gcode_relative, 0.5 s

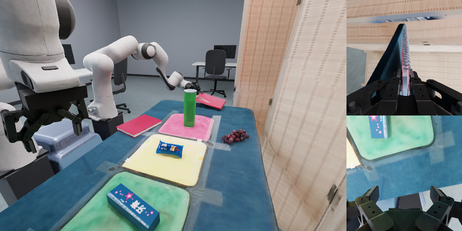R 409 -299 224, -20 5 -98, -24 -97 0, 85. L 513 794 66, 89 -41 -20, 18 -10 98, 11. Camera 786 -492 425, -35 85 -40, 93 38 0

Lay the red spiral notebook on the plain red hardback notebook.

T2 G91 G1 X0.1 Y0.5 Z-1.6 A0.0 B-0.1 C-0.1 S0.0
